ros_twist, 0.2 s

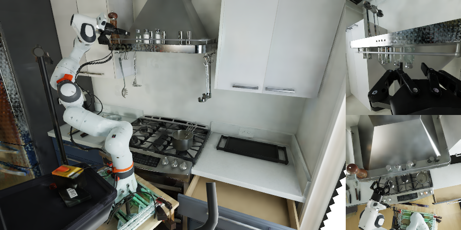R 366 369 868, 96 -18 -21, 18 98 1, 58. Camera -502 -835 857, 69 62 -38, 67 -74 0

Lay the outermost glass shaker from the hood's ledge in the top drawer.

twist: {linear: {x: 0.000, y: 0.000, z: 0.000}, angular: {x: 0.00, y: 0.00, z: 0.00}}
gripper: {position: 0.057}
